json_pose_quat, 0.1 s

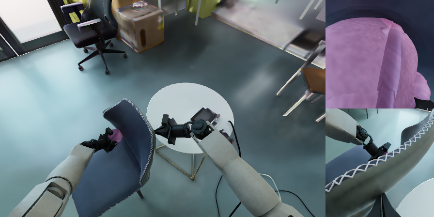R 518 87 786, 18 88 -43, 98 -21 0, 1. L 612 364 500, 56 -48 -68, -65 -76 1, 51. Base. Camera 160 58 1455, 59 0 -80, 0 -100 0
{"right": {"position": [0.518, 0.087, 0.786], "rotation": [0.338, -0.656, -0.532, -0.414], "gripper": 0.001}, "left": {"position": [0.612, 0.364, 0.500], "rotation": [0.141, 0.859, -0.315, 0.377], "gripper": 0.051}, "base": [0.000, 0.000, 0.000]}

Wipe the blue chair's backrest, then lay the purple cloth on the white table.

{"right": {"position": [0.519, 0.086, 0.786], "rotation": [0.338, -0.656, -0.533, -0.414], "gripper": 0.002}, "left": {"position": [0.611, 0.359, 0.500], "rotation": [0.143, 0.858, -0.313, 0.382], "gripper": 0.045}}
